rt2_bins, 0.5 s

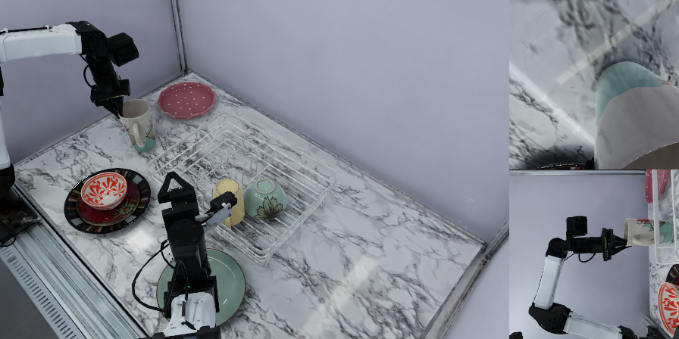R 238 -61 241, 49 87 2, 1 2 -100, 93. L 363 370 130, 5 -4 -100, 82 -57 6, 7. Camera -30 -529 865, 50 46 -73, 68 -73 0

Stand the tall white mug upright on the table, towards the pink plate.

0 128 128 128 128 128 128 0 128 128 128 128 128 128 255
